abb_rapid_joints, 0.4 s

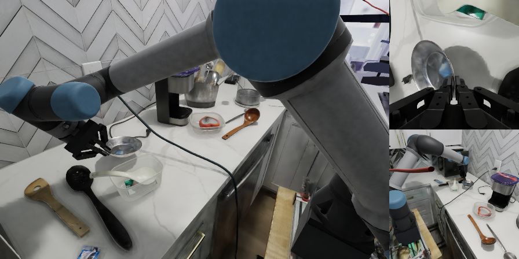R joints -158 -44 68 -103 -120 203, 668 280 84, 4 -53 -85, -2 85 -53, 4. Camera 143 507 472, 50 -70 -52, -80 -60 3
MoveAbsJ [-158.1,-43.5,67.7,-103.3,-120.1,203.0], vmax, fine, tool0;
g_MoveTo 4.2;

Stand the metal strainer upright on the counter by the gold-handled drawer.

MoveAbsJ [-158.4,-43.1,67.7,-103.5,-120.3,202.8], vmax, fine, tool0;
g_MoveTo 0.0;
